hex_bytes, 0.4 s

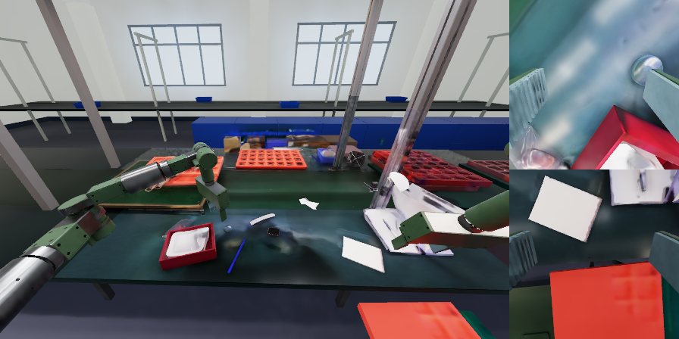R 418 392 302, 4 92 39, 99 0 -10, 86. L -154 493 538, 7 100 7, 70 0 -72, 75. Base. Camera 551, 0 48 88, 100 0 0

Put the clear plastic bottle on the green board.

800800800800800800002811A5891284C7FA46F6CC800800800
